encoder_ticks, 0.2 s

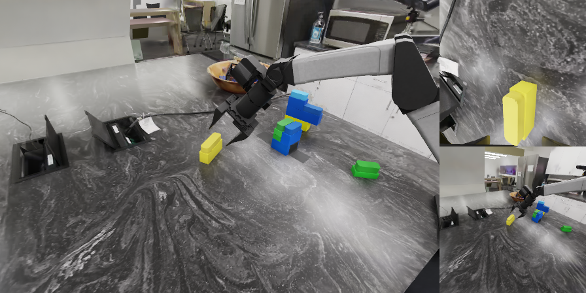R joints 2 136 118 -37 -2 88, 597 74 85, 57 6 -82, -81 -7 -58, 68. Camera 288 568 460, 43 -69 -58, -84 -54 2
2075,3591,3389,1628,2025,3048,68

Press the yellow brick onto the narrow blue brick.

2078,3636,3427,1629,2029,3043,68
